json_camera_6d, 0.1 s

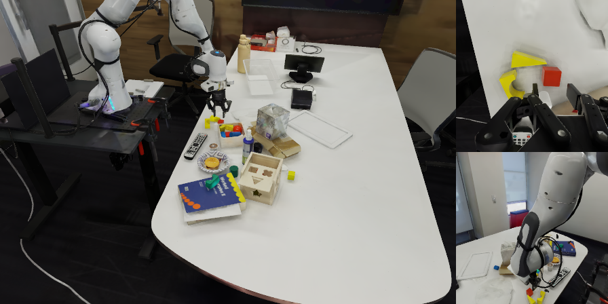R -48 -201 1663, 1 79 62, 96 16 -22, 48. Camera 955, 0 -78 -63
{"arm": {"position": [-0.048, -0.201, 1.663], "rotation": [0.271, -0.594, 0.757, 0.963, 0.161, -0.218], "gripper": 0.048}}

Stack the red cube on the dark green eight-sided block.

{"arm": {"position": [-0.041, -0.196, 1.672], "rotation": [0.323, -0.589, 0.741, 0.946, 0.204, -0.251], "gripper": 0.048}}
